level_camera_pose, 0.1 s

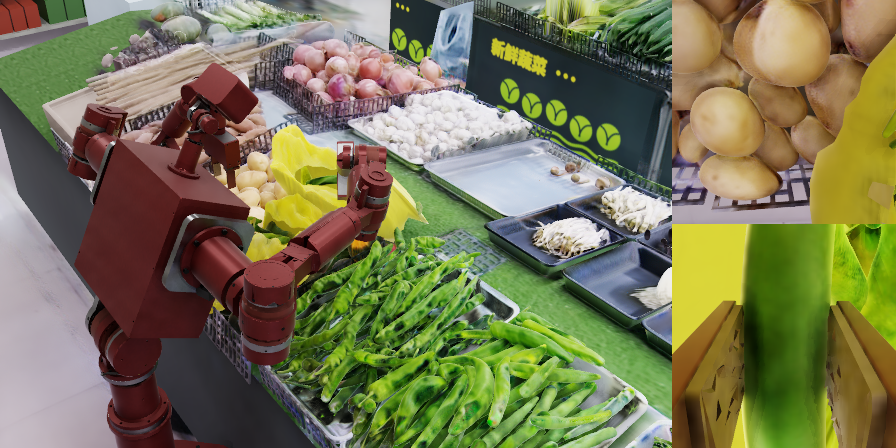R 24 1080 1792, 0 66 75, 1 75 -66, 20. L -308 1109 1848, 2 100 0, 58 -1 -82, 74. Camera 1295, 0 56 83, 100 0 0
R506770698500566575501575434020 L423777712502600500558499418074

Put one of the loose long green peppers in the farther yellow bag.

R507773700501563577502577437008
